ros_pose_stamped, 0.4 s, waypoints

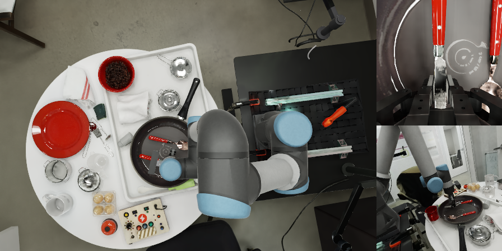R 427 78 61, 5 -2 -100, -35 -94 0, 15. Camera 354 -11 1371, -2 -5 -100, -99 14 1
pose: {position: {x: 0.4275, y: 0.0778, z: 0.0614}, orientation: {x: 0.984, y: -0.176, z: 0.024, w: 0.005}}
gripper: {position: 0.0151}

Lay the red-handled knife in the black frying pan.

pose: {position: {x: 0.4274, y: 0.0777, z: 0.0470}, orientation: {x: 0.984, y: -0.179, z: 0.020, w: 0.001}}
gripper: {position: 0.0000}
